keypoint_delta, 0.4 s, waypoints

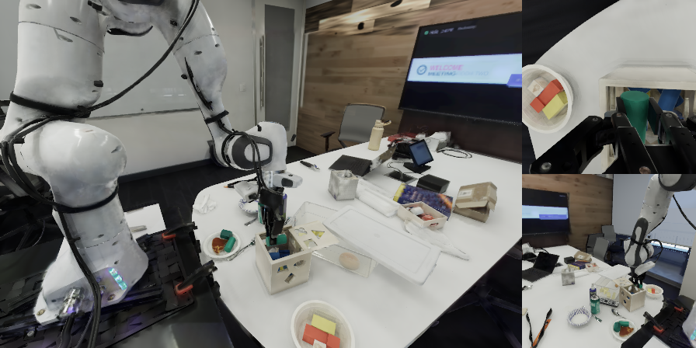R 30 463 489, -1 95 -31, -33 29 90, 27. Camera 649, 0 44 90, 100 0 0

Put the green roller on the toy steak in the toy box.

R512504501500505519517491469
